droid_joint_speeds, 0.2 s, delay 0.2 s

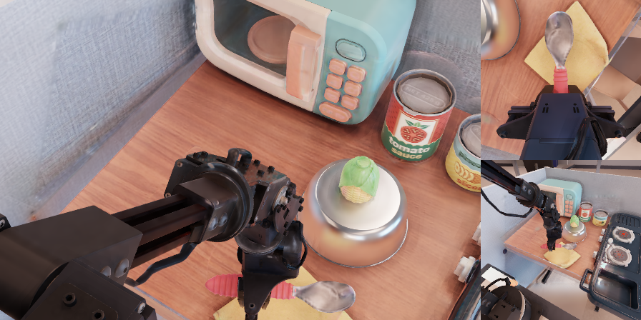R joints 2 1 43 -1 45 65, 232 9 53, 1 -1 -100, -89 -45 0, 20. Camera 1 -125 613, 49 32 -81, 55 -84 0

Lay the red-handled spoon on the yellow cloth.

[-0.02, 0.17, 0.03, -0.03, -0.20, 0.00, 0.86]
